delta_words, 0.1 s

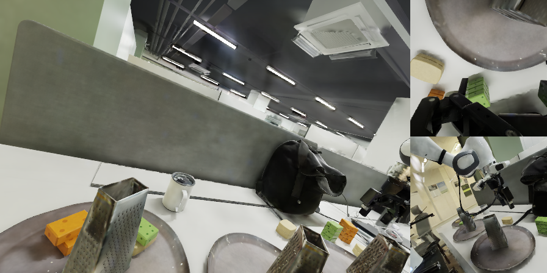R 710 147 533, 1 99 12, -100 1 0, 86. Camera 346, 6 16 99, 93 -36 0

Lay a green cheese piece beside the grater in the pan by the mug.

R right 8 down 24 away 41 tipaway 4 ccw 8 tipleft 1 close 1
